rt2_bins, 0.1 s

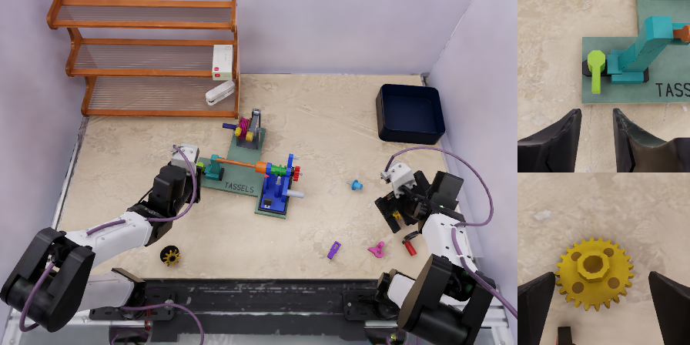R 249 -382 51, 63 13 -76, 51 -82 28, 89. L 312 180 73, 84 -18 -51, -21 -98 1, 31. Camera -154 12 966, 48 -1 -88, 0 -100 1

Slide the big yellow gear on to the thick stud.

0 128 129 126 128 130 128 1 128 128 128 128 128 128 164
